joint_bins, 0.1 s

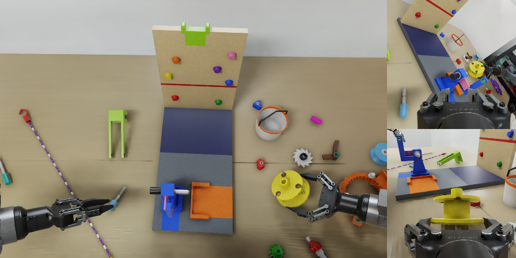R joints -68 38 24 80 31 13 -66, 398 -268 31, 35 85 -40, 93 -37 0, 96. L joints 16 4 54 -108 -95 11 45, 333 208 148, 30 -87 -38, -52 -49 71, 36. Camera 152 1 913, 45 0 -90, 0 -100 0

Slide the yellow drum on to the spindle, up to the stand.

125 125 131 133 131 124 128 135 128 128 128 128 128 128 128 89
